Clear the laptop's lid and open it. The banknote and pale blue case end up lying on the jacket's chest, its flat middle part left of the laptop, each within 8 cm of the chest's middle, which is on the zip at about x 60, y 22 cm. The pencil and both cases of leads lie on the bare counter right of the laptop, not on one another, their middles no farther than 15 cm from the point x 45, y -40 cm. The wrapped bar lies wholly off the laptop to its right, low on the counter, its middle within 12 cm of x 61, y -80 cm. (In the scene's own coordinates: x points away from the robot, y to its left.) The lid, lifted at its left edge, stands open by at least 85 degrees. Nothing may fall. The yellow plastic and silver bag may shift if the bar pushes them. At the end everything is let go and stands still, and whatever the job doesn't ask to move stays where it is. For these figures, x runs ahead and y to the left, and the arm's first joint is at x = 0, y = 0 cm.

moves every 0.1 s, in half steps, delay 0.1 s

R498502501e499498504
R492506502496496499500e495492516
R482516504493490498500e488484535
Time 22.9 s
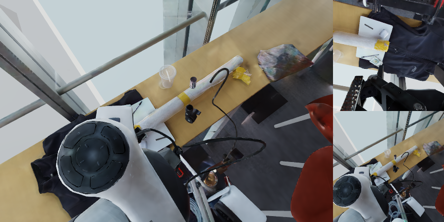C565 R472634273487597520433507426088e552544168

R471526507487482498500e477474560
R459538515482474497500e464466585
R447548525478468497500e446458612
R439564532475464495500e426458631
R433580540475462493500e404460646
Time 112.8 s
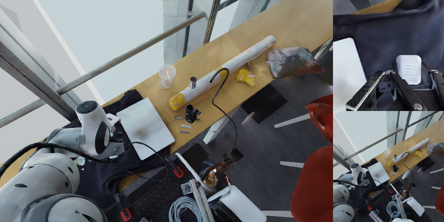C565 R437727293503597476404496472043e459585222

R414528479497484490490
R414528479497484490490
R421528483499486490490
R444528490498490488490
R456536493498492488490
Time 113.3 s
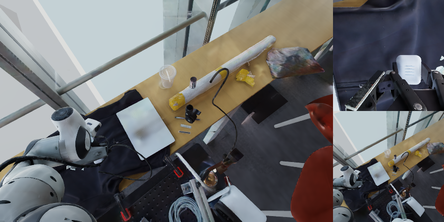C565 R420728288505597477407496463043e456589219

R467542496498492488490
R470546497497494490490
R479542498497496490490
R490544501497498490490
R497542503497498490490
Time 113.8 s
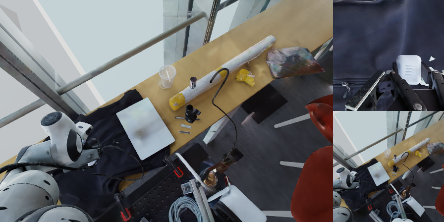C565 R413732286507597478409497458043e454594218

R501542504497500490490
R502542506498500492490
R502542506496502493490
R500542506496502493490
R500540506496502495490
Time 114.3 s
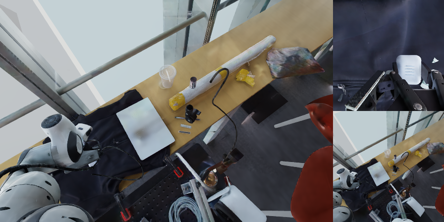C565 R413735286509597478410498457043e454597218

R499534504496502495490
R499530503498502494490
R497526503498502494522
R497524503498502494522
R497522503498502494522
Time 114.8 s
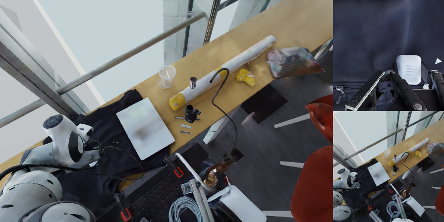C565 R413737286509597478410498457047e453599219

R499522504498502494515
R501522504496502495506
R503516503
R503508503
hold
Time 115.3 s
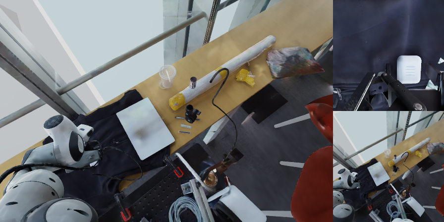C565 R412740286511597477409500459065e453602220

R497496499
R497494497
R498494494
R503496495
R503496495
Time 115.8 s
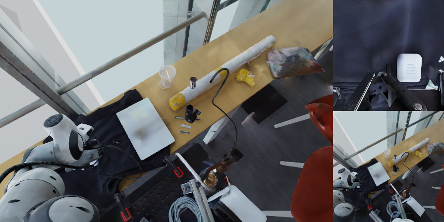C565 R412741287511596476409500458065e453603221

R503496497
R503496497
R503496497
R503496497
R503496497
R503496497
R503496497
R501496497
R499496498
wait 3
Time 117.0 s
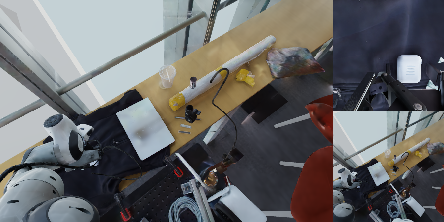C565 R412740286511596476409500459065e453602221

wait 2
R502466514504498499500
R505430528507496496500
R527426546515494487500
R549436554522494478500
R546464538519496481500
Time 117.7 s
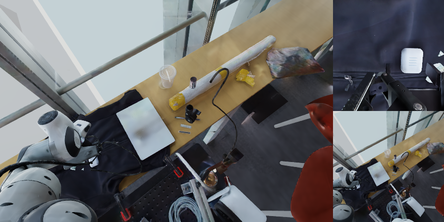C565 R415731293516597482411507456065e453599219

R556486539522494476500
R565498546525492473500
R555502547526494477500
R559506561530492476500
R562508568535490472500
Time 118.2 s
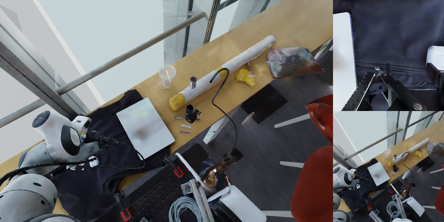C565 R425728297529596492414522454065e453597215

R554508563532490475500
R555508568534488474500
R559506573535488472500
R549504566533490477500
R554502569534488474500
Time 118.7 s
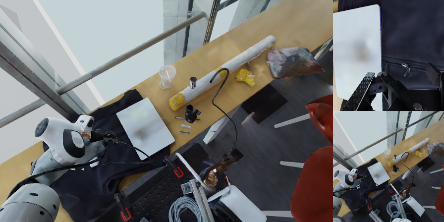C565 R437728306543590509422542454065e450602209

R557500574535486472500
R547500567532488475500
R547502567533488477500
R542504564531488478500
R539504563529488480500
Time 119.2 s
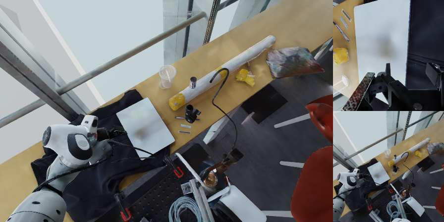C565 R448728315555580524432560458065e448610205

R528514554524490484500
R517522545520490489500
R508524537515492493500
R500522534513494496500
R495520531510494497500e502526514
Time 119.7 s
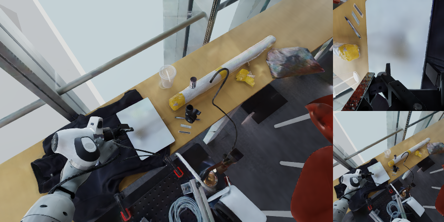C565 R456731320560573533438569462065e448618203

R488520527508494499500e504520518
R485524524506496500500
R484530522505496503500
R484530522
R484526522
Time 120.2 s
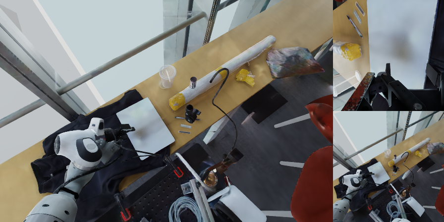C565 R457732321562571535440571463065e448620204

R484522522e504514524
R482520523e503512522
R481518521
R485516518
R492510513
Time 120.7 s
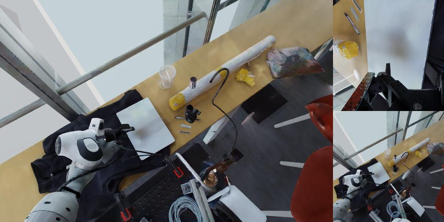C565 R456734323561571536440571463065e448620205

R494506508
R499504503
hold
hold
hold
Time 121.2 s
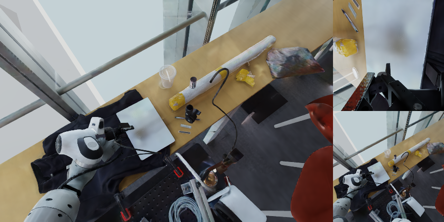C565 R455736324560571537440571463065e448621207

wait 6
R506500500
R511502503
R514504506
R514504506
R512504505
R512504505e502494514
R509504503e502494514
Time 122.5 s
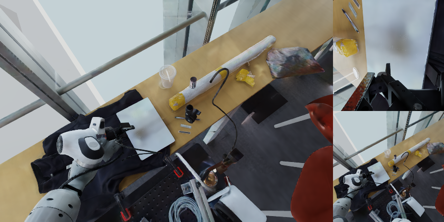C565 R456736325560570538440571463065e448621207

R507504502
R507504502
R507504502
R507504502
R506502500
R506502500
R506502500
R506502500
R506502500
R506502500
R506502500
R507500502
R507498502
R507494502
R509492501
R509486501
R509478501
R509472501e502464512
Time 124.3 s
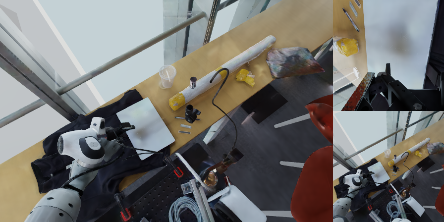C565 R456736325560570538440571463065e448621208

R509464501e501460510
R509456501
R509450501
R508452499
R508458499
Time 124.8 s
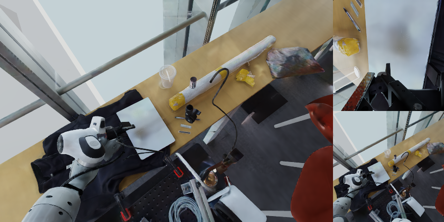C565 R456734325559571538440571463065e449619208

R508464499
R506468500
R506468500
R506472500
R506476500
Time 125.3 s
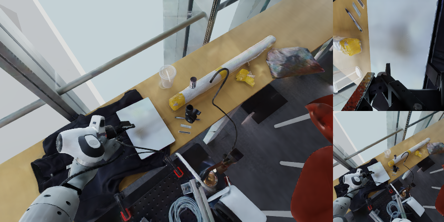C565 R456732325559571538439570463065e449616208

R506484500
R504492499
R504498499
hold
hold
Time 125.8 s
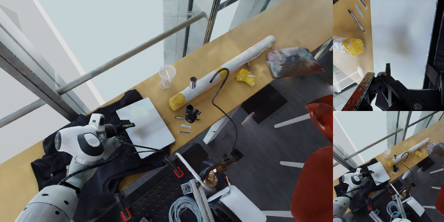C565 R457729326559572537439570463065e449614208

hold
hold
hold
hold
hold
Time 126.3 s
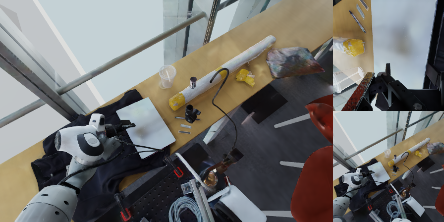C565 R457729325560571537439570463065e449614208

R499504503
R499504503
R499504503
R499504503
R499502503
hold
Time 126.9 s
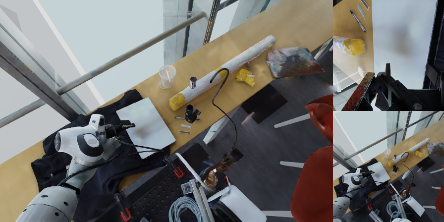C565 R457729325560570537440571462065e448615208

hold
R494510500
R491518497
R491528499
R492534501
R494530506
R496526508500502506500
R495518512501504508500
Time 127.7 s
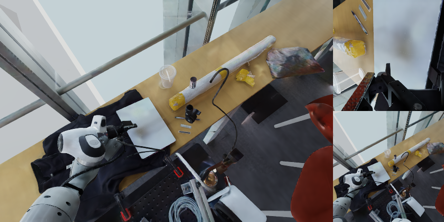C565 R460731325563568537443573462065e448617208

R498514513501504510500
R498504513501502510500
R497498511501502510500
R499476511501502508500
R501456510501502508500
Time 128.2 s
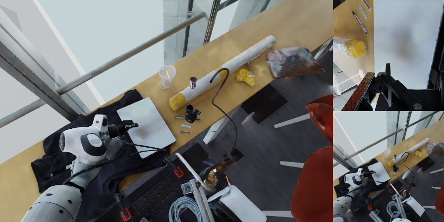C565 R461732326563568537443573463065e449618209

R509424514499502509500
R517398513499502509500
R528380514497502509500
R536376514497500509500
R548382518497500509500
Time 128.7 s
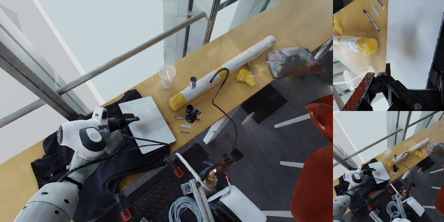C565 R464719331563568538442574465065e449612208

R553388521496498508500
R559402527496498508500
R561412533497496509500
R562430535497494509500
R560442537497494509500
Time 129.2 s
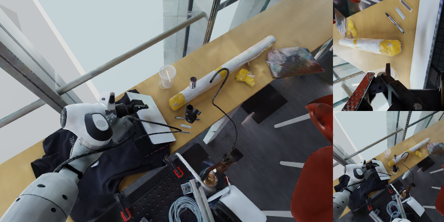C565 R477699337565567536442574466065e450601209

R548458533497494511500
R549468535497494511500
R547474535497494509500
R545478536497494509500
R530484528497494509500
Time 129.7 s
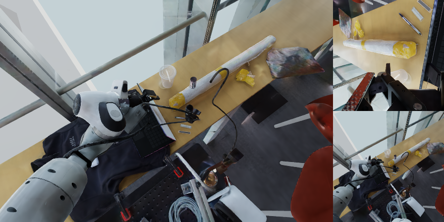C565 R490692344564568535442574466065e453596214

R523490526499492511500
R518494524499492511500
R514496523501492510500
R511496522501492508500
R508498518499492509500
